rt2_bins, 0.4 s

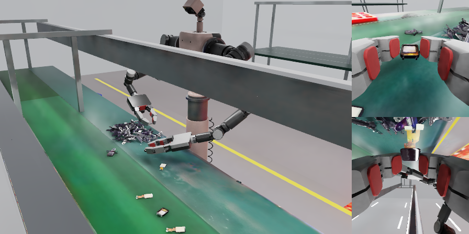R 318 -68 109, -6 89 -46, -100 -5 3, 30. L 447 184 60, 78 -57 -27, -59 -80 -2, 37. Base. Camera 1060 1715 855, -43 -83 -34, -89 46 0

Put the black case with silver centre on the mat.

0 128 128 128 128 128 128 184 113 115 128 127 128 108 168 128 128 128
